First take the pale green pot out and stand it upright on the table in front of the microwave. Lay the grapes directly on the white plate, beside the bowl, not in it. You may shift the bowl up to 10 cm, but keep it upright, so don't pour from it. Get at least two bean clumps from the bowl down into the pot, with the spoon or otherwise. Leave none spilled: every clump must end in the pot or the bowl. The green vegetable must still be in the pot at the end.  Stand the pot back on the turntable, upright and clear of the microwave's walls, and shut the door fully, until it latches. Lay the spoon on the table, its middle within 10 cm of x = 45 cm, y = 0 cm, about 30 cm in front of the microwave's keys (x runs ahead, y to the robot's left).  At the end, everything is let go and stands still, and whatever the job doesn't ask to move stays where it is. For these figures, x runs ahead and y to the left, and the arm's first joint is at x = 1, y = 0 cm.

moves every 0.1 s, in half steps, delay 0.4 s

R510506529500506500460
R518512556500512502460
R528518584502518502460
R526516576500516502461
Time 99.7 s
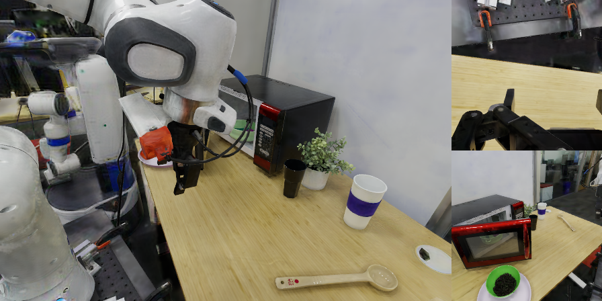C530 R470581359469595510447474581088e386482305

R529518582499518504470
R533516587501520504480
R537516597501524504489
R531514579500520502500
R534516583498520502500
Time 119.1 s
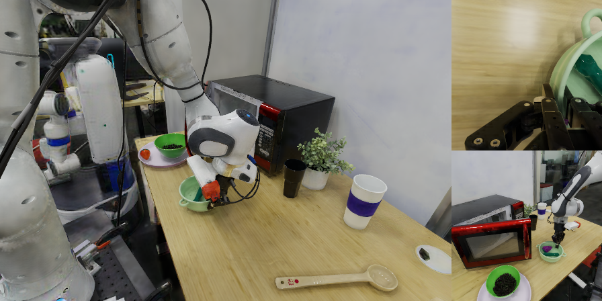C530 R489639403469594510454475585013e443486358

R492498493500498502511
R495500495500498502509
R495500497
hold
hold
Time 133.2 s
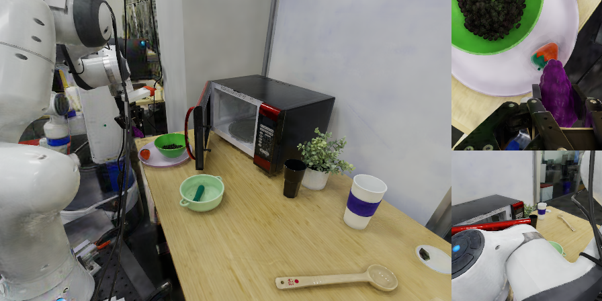C530 R405617492517598492450501413037e416502390

R527562552488484519490
R527574529490488519490
R528580515491488516490
R522570510491490516490
R517562505495494513490
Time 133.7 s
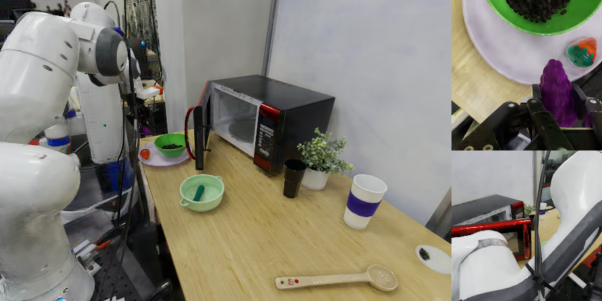C530 R408621505515598487465493407037e416517401

R513552503497496513490
R508548500498496511490
R507544503498496511490
R507540503500496510490
R506538501500496510490
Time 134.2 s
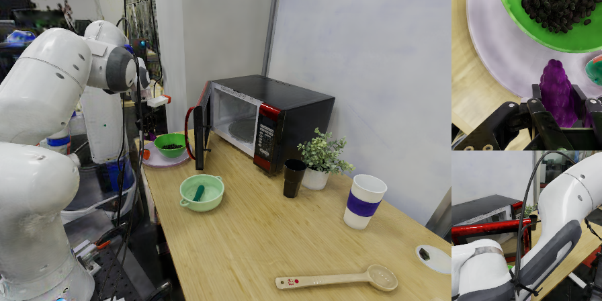C530 R415632507512598484469488406037e419526405

R506536501500496510490
R506538499500496510490
R507538496500496510490
R505534497500496510490
R504528497498496509490
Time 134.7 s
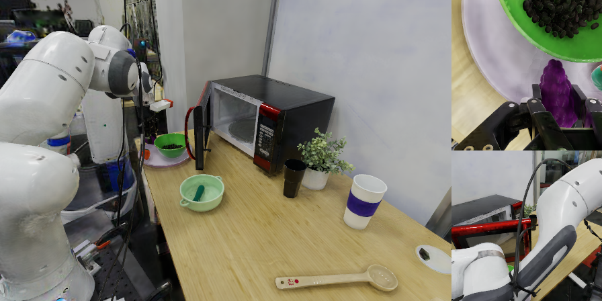C530 R416636507511598483470487406037e420528406

R502524498498496509490
R500520498500496508490
R498520498500496508490
R498520500500496508490
R498518498500498508490
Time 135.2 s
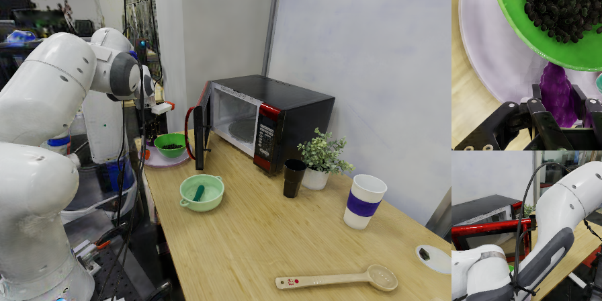C530 R417639507511598483470487406037e421529406

R498514498500500508490
R496506501499500506490
R494500501
R492496502
R493496504
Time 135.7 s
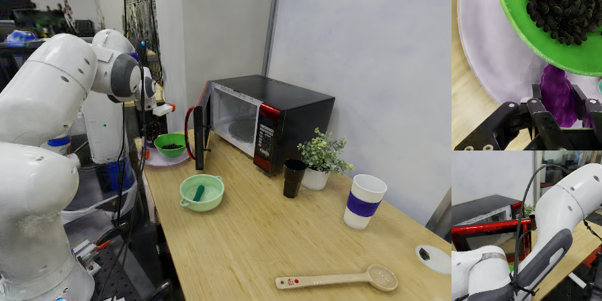C530 R418641506510598483472487405037e421530406

R495496503
R496496503
R498496502
hold
hold
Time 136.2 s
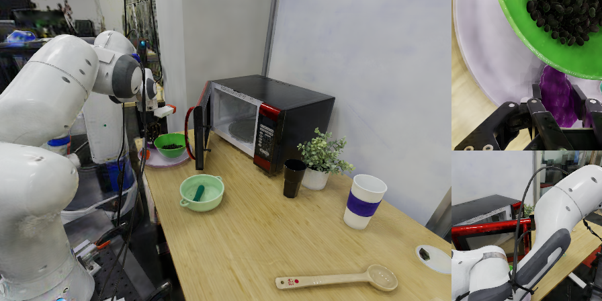C530 R417642506508598483472486405037e422531406

hold
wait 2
R500502498498500500514
R500502498498500500513
R500502498498500500513
R502502498500500500507
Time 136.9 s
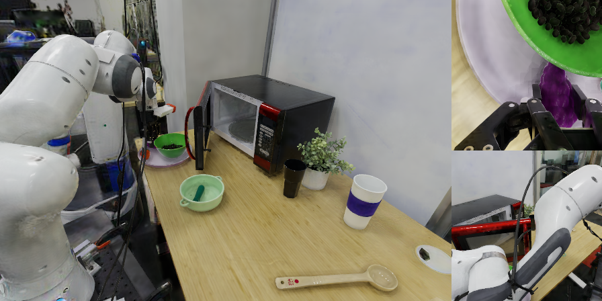C530 R417641507507598484472486405037e422531406

hold
hold
hold
hold
hold
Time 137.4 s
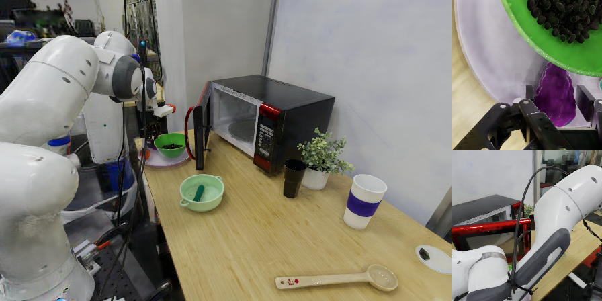C530 R417642507507598483472486405050e422531406

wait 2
R494474501
R491450504
R489416508502508500500
R489386508504516497500
R499394504507530496500
R506412499511542496500
R514442491513550495482
R523464483515554495482
R529476482517556494485
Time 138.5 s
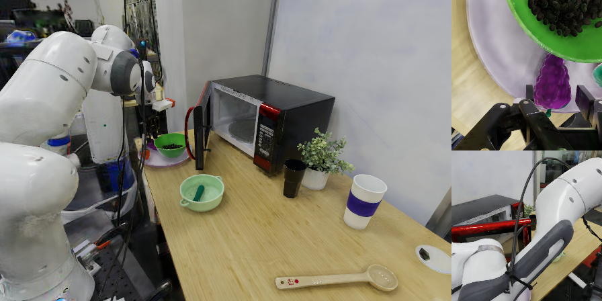C530 R416633509506599485469488406050e421527405

R531480481517558494495
R532480479517558494500
R532478479519558494500
R532480479519558494500
R532480477519558494500
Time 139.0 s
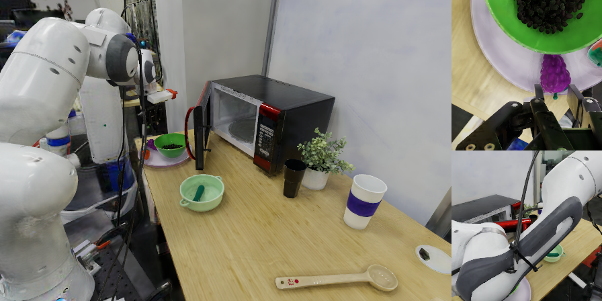C530 R418623511503600493444496417032e422519401

R533482475517556494500
R533482475517556494500
R533484475517556494500
R532484477518558496500
R530486477520558496500
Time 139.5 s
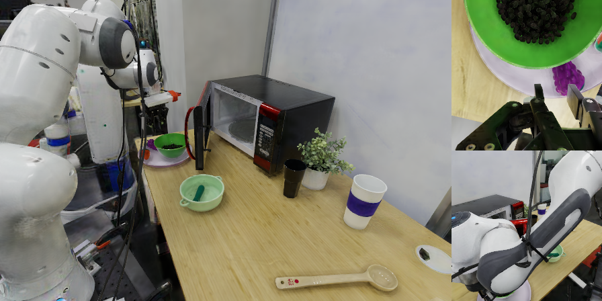C530 R422622511504600502422504438032e423512397

R530488477520556496500
R532488475519556494500
R532488475517556494500
R532488475517556494500
R532488477519556494500
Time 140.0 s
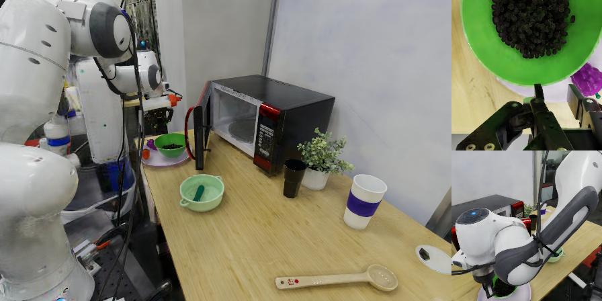C530 R430621509508599511405510471032e423506393

R532488479519556494500
R530488479519554492500
R530488479519554492500
R527486482519554492500
R525486482519554492500
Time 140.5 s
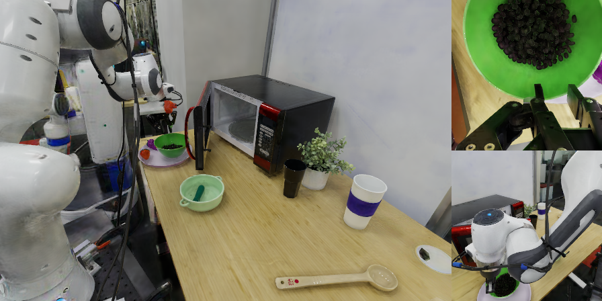C530 R436622506513598517401512505032e420503391

R525486482519552492500
R523484485518552490500
R523484485518552490500
R522484487519552492500
R520486488521552492500
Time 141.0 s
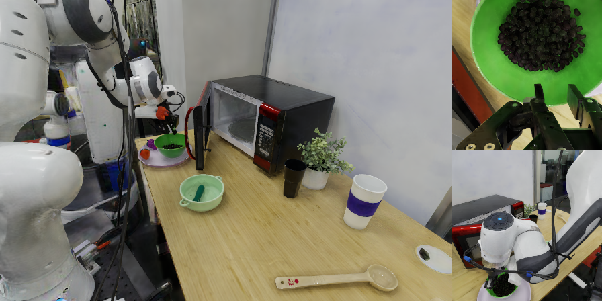C530 R441623504521596520409512539032e416501390

R518488490521552492500
R519490492521552492500
R517492494518552490500
R520494496518552490500
R520494496518552490500
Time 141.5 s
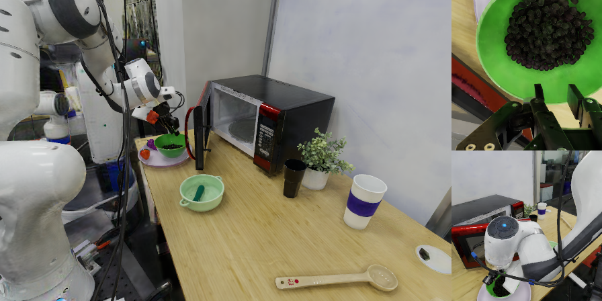C530 R446622502531593520427510568032e410501390

R522494495516554488500
R516492499512538489500
R511490504506522491500
R508488509504512491500
R508488509502506491500
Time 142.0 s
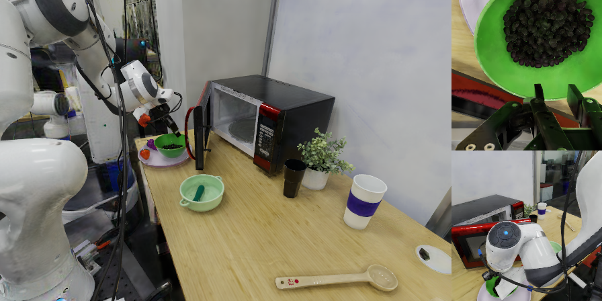C530 R449622500539590519453502588032e405501390

R506486509502504491500
R504488509500502492500
R502490508501502494500
R501494506
R503498504
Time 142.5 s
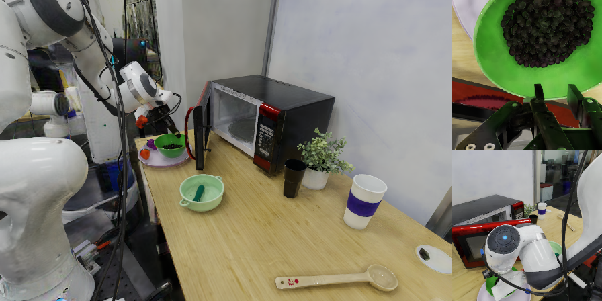C530 R450622499542589517464499593032e402502391

hold
hold
hold
hold
hold
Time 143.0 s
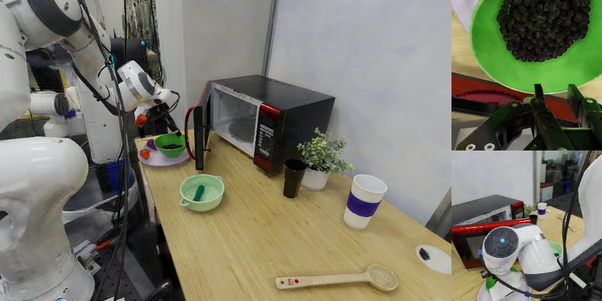C530 R450621500545588517465500594032e401503391

hold
R506516501504500489500
R515532501509500476500
R520548500513500467500
R518562500515498462500
R518570500516496462500
R523568503516496462500
